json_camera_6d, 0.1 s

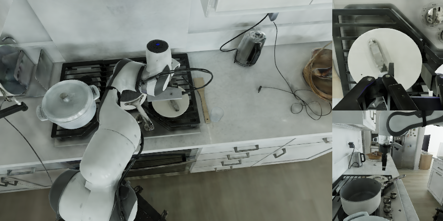R -15 -61 990, 4 44 90, -100 9 0, 43. Camera 1050, 0 -46 -89
{"arm": {"position": [-0.015, -0.061, 0.990], "rotation": [0.081, 0.893, -0.443, -0.996, 0.089, -0.001], "gripper": 0.043}}

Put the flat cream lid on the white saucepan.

{"arm": {"position": [0.004, -0.087, 1.005], "rotation": [0.233, 0.861, -0.452, -0.972, 0.216, -0.089], "gripper": 0.044}}
